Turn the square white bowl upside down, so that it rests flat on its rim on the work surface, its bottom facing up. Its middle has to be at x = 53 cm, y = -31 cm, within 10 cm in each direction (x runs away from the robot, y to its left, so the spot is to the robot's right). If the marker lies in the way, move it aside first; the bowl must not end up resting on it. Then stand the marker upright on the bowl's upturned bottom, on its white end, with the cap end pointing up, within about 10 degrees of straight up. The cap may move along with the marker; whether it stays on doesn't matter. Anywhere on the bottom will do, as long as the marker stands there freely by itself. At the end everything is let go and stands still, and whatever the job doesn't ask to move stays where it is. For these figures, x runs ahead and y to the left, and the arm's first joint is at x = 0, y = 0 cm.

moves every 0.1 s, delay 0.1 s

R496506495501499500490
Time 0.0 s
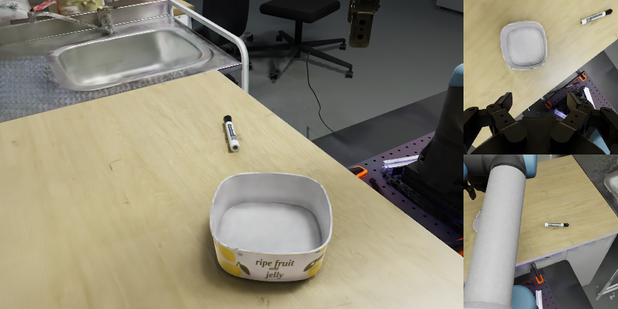C534 R536544379500600498521502598085

R492512490502498500490
R485524480503497500483
R480531474503497499492
R475542466502497499484
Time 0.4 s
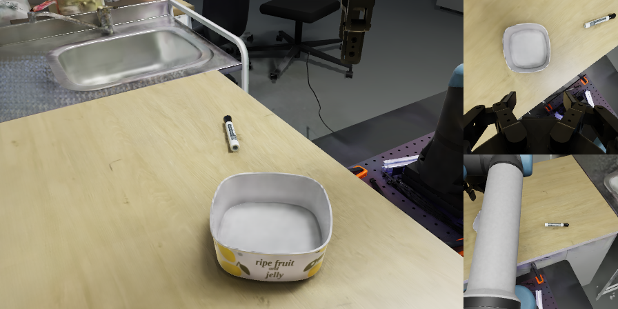C534 R531550373499600501518499598067

R472546463502498499492
R471551461502498499485
R471551461503498499492
R473554463503497498484
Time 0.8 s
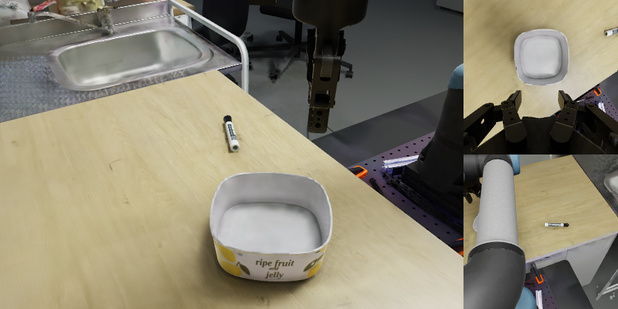C534 R521564361499600503515497599054

R474555464503497499492
R477556469503498499488
R479555472503498499500
R486550482502498498500
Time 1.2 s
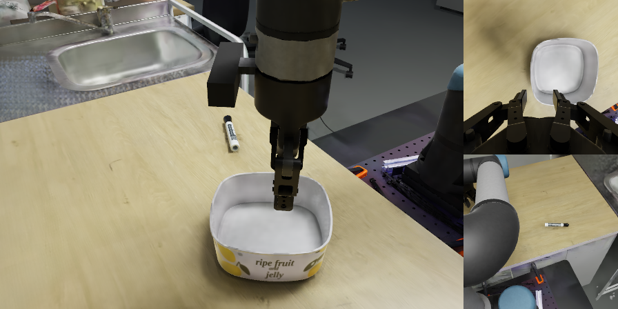C534 R511583349500600506512494599040

R492544490
R498526497
R501513499
R503503500
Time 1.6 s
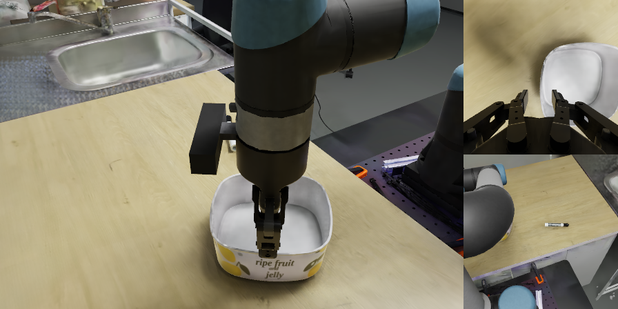C534 R508596345501600507510493599038

R503503501
R502503501
R502502500
hold
hold
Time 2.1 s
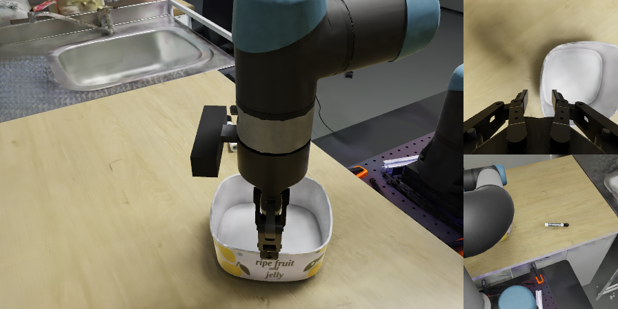C534 R508596345501600507510493599038

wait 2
R500509501
R501518501
R501524501
R501522501
R500519502
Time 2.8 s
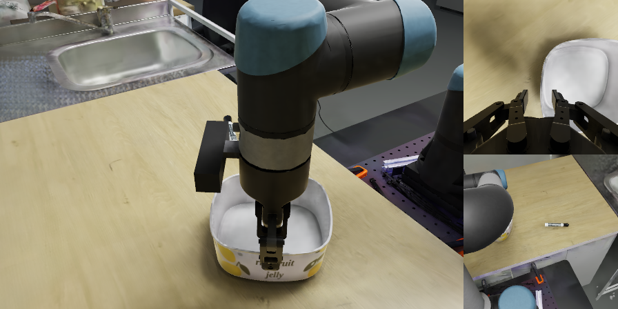C534 R509603345501600507510493599038

R500517502
R499511501501500500462
R499506501501500500462
R499502500500500500465
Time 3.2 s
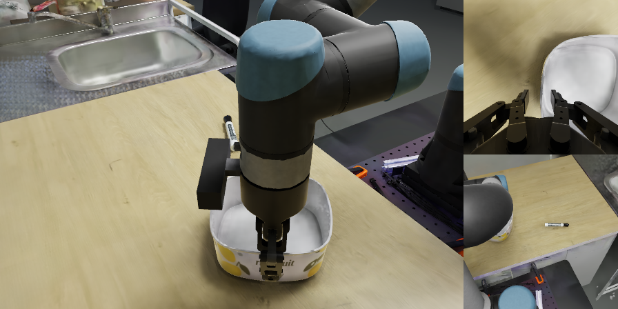C534 R509607346501600508510492599027

R499500500500500501481
hold
R500500500500500500495
R500500500499500500495
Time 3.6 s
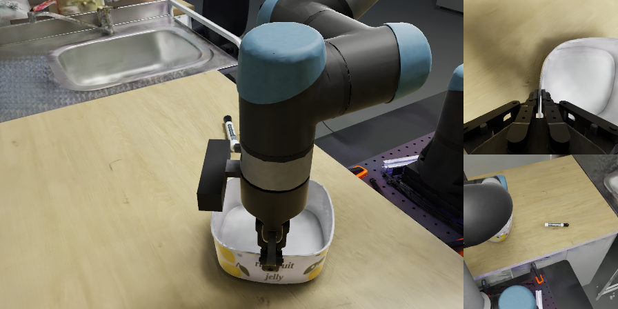C534 R509607346501600508510492599005

hold
hold
hold
hold
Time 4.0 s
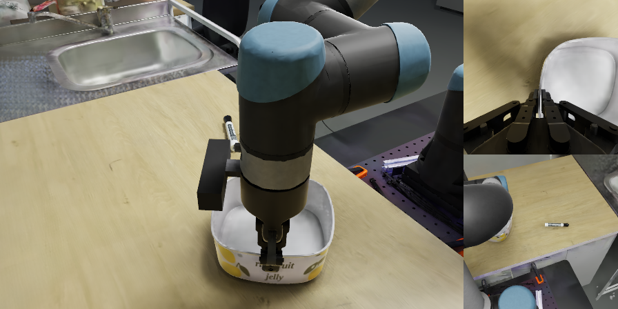C534 R509607346501600507510493599005

R499487500497499500495
R499474501493498501495
R497458502482495501495
R495452503473494502496
R492451506467492502496
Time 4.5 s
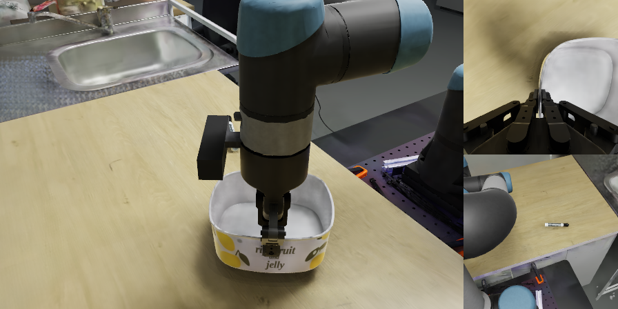C534 R508596346500599489505511599005

R491454508467493502496
R488460513467492500496
R486464516467493499496
R483470520467492498496
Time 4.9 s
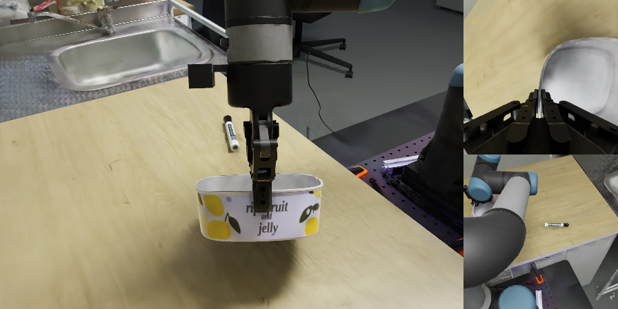C534 R504581350503586449496551586005

R481473522467493498496
R477478526467492498496
R475482528467493497496
R472488533467492496496
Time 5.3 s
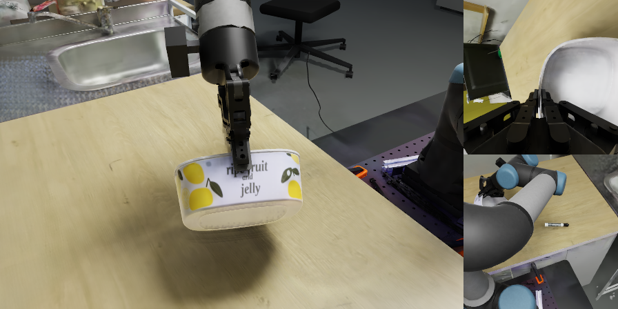C534 R498573358512558419492582557004

R471491535467492495496
R467496540468492494496
R466499542468493493496
R463504546469493492496
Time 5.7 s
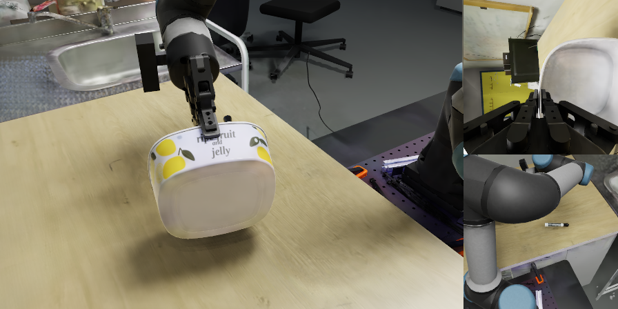C534 R489571370523525406495597524004

R462507548469492492496
R466508543474493492496
R471508538477494493496
R484505521488497496496
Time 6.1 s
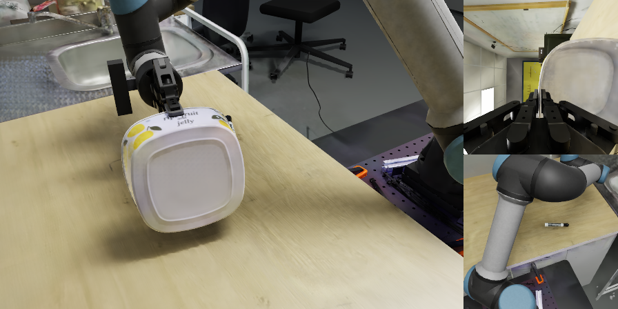C534 R475574387532484407506599485004

R492503510495499499496
hold
hold
hold
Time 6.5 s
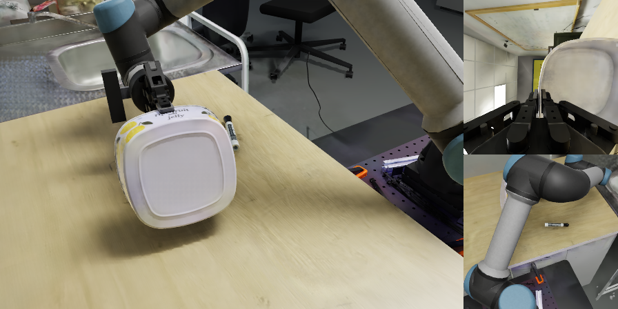C534 R473575389533479408507598481004

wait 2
R498502505497500499496
R497505510495500498496
R493509519493500498496
R491511525494500498496
R488511531496500499496
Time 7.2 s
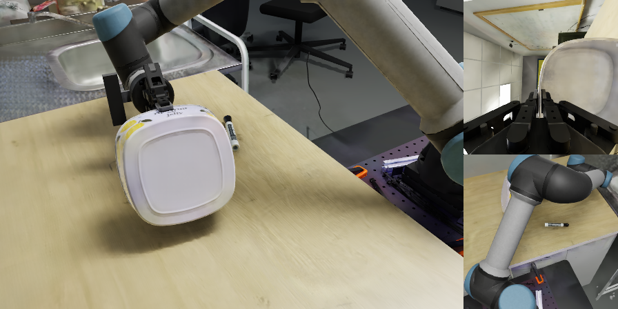C534 R471577395532473409509596474004

R488510533
R488510534
R488511534501500500496
R487512534502500500496
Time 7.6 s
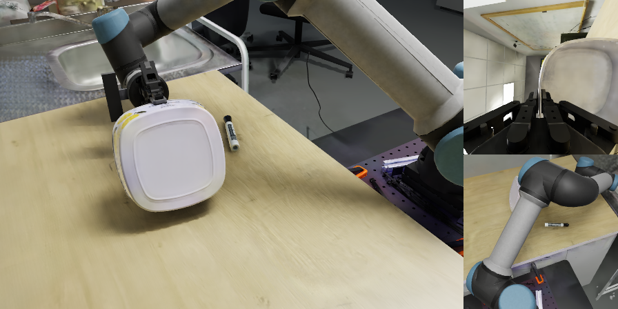C534 R467580407532471410509596473006

R487513535503500501494
R487514535505500501514
R487513536507500502512
R488515533513500504527
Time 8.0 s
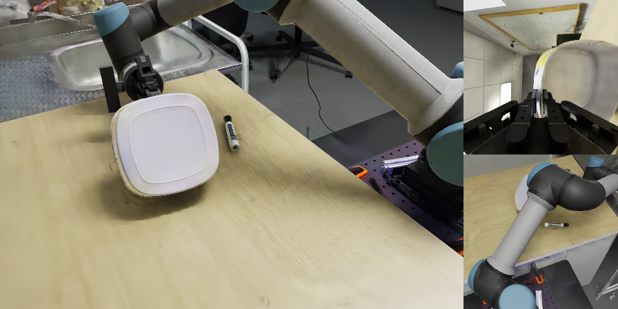C534 R463583419533477408508597479017

R489516530517500506519
R491520524523500508532
R491522521526500510519
R494526515529500511532
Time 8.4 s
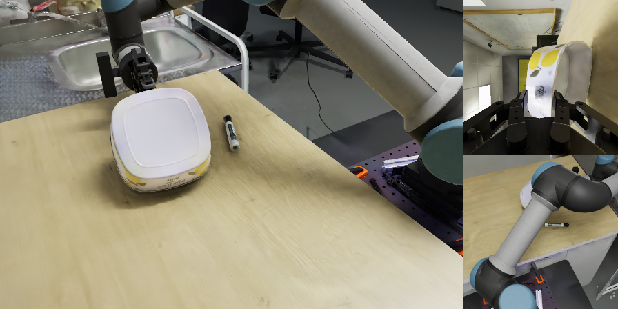C534 R459590428534504406499600504052

R496528511529500510518
R499529504527500509530
R500529500525500509516
R501529498519500507513
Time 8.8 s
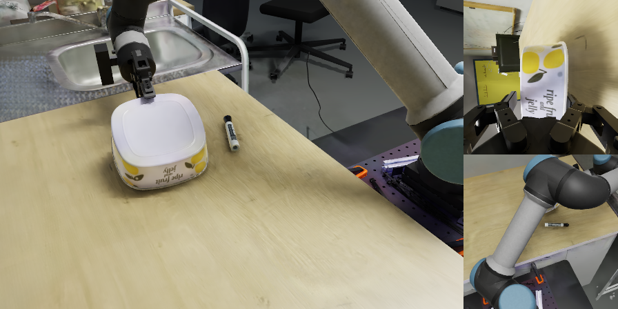C534 R458601431531540414487592538084

R500528499516500506500
R499518502508500503500
R498507504504500501500
R496500509
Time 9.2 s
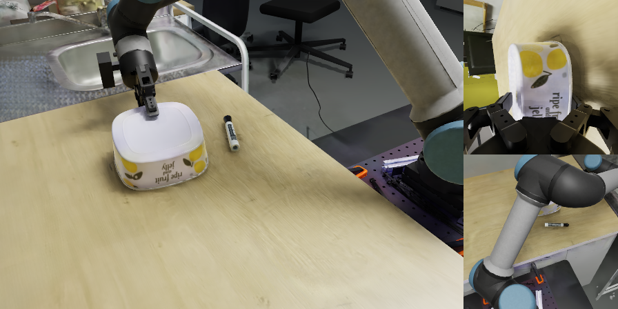C534 R458607432528553420482585550085

R495501512
R494502517
R493502518
R493502518
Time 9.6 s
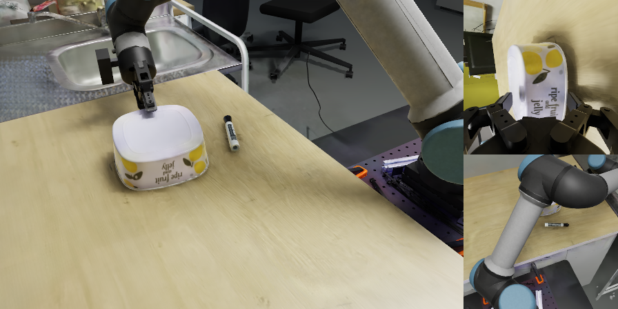C534 R456607438528553420483585550085

R494502515
R497502509
R499502504
R500502500
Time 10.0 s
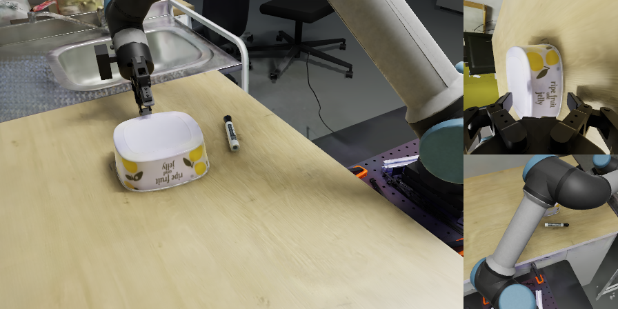C534 R455607441528553420483585550085

R500502500
R500502500
R500502500
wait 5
R501490504500498504500
R502479508500496508500
R509472512500491518500
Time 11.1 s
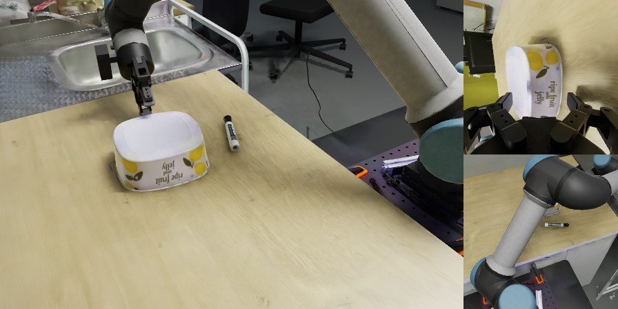C534 R455605442528554420479584549085

R516473513500487525500
R526479514500483530500
R531483514500482530500
R538490512501481530486
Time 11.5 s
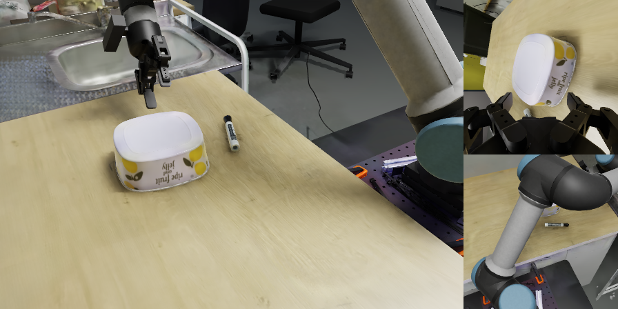C534 R461598447524561424449574543085

R542493511502481529486
R545499509503480529478
R545502509503479528490
R543507506503478528482
